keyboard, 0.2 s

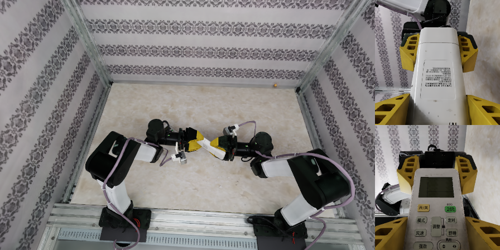R 94 696 334, -100 0 8, 0 100 0, 53. L 47 696 362, 99 0 -11, 0 100 -1, 53. Camera 872, -1 85 53, 100 1 0

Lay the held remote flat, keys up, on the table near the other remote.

R> x15 L> z31
